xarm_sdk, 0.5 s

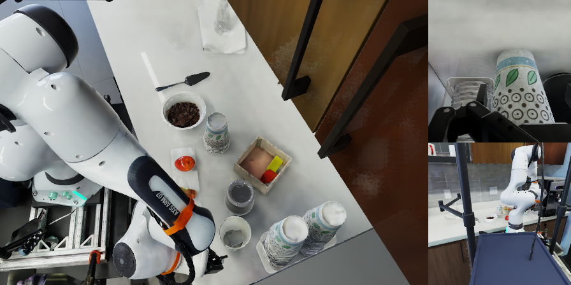R 421 -240 78, 57 21 -80, -34 94 0, 86. Camera 396 -418 1049, 3 45 -89, 100 -7 0
arm.set_servo_cartesian([420.5, -240.1, 78.2, -179.9, 37.0, -159.9])
arm.set_gripper_position(837)

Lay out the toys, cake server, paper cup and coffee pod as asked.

arm.set_servo_cartesian([421.3, -240.5, 75.7, -180.1, 36.9, -159.9])
arm.set_gripper_position(826)
